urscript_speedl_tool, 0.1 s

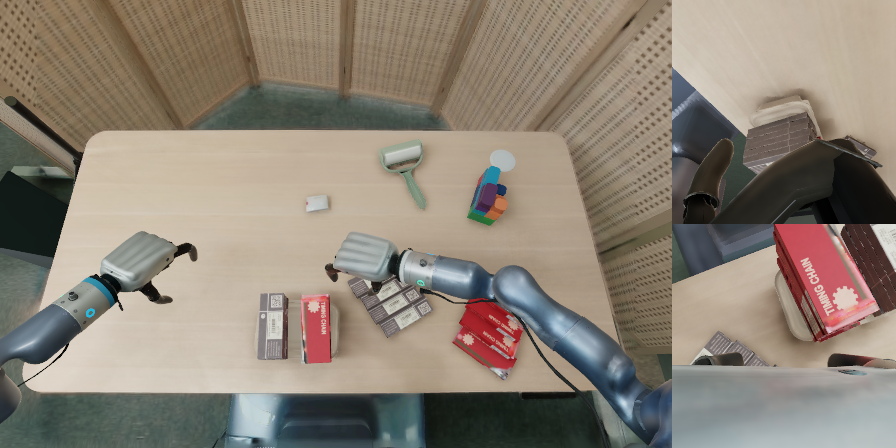R 33 726 147, -18 87 -46, -93 1 38, 64, tips -21 87 125, -37 140 138, -41 83 88, -49 72 69, -62 80 53. L -300 686 154, 43 88 -20, 41 1 91, 75, tips 17 77 131, 31 139 140, 31 77 82, 45 70 68, 61 81 61. Camera 897, 0 93 36, 100 0 0

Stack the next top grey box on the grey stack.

speedl(in_tool([-0.220, -0.044, 0.015, -0.19, -0.13, 1.10]), a=5) # right
rq_move(71) # right
set_thumb([-0.003, -0.010, 0.007]) # right
set_index([0.000, 0.010, 0.000]) # right
set_middle([0.000, 0.000, 0.000]) # right
set_ring([0.000, 0.000, 0.000]) # right
set_little([0.000, 0.000, 0.000]) # right
speedl(in_tool([0.000, 0.000, 0.000, 0.00, 0.00, 0.00]), a=5) # left
rq_move(45) # left
set_thumb([0.000, 0.000, 0.000]) # left
set_index([0.000, 0.000, 0.000]) # left
set_middle([0.000, 0.000, 0.000]) # left
set_ring([0.000, 0.000, 0.000]) # left
set_little([0.000, 0.000, 0.000]) # left
